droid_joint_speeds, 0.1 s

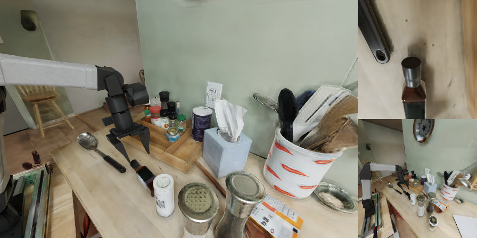R joints -8 109 96 -74 15 -97, 362 -136 93, 3 -26 -96, 100 -1 3, 62. Camera 233 -485 414, 57 67 -48, 76 -65 -1

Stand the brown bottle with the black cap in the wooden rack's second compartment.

[-0.11, 0.04, -0.27, 0.29, -0.03, -0.28, 0.17]
